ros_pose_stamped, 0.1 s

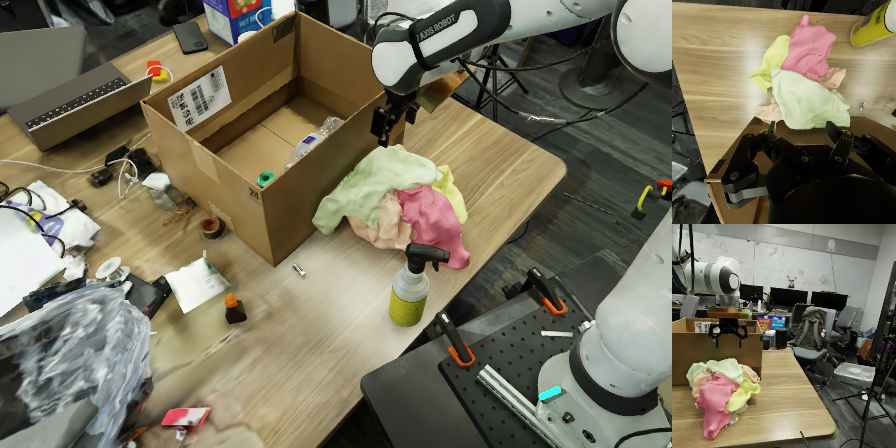R 562 49 219, 0 0 -100, -39 92 0, 84. Camera -71 504 952, 53 -27 -81, -44 -90 0
pose: {position: {x: 0.5624, y: 0.0495, z: 0.2185}, orientation: {x: 0.199, y: -0.980, z: -0.002, w: 0.001}}
gripper: {position: 0.0838}

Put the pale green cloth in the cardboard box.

pose: {position: {x: 0.5640, y: 0.0461, z: 0.1767}, orientation: {x: 0.200, y: -0.980, z: -0.002, w: 0.001}}
gripper: {position: 0.0832}
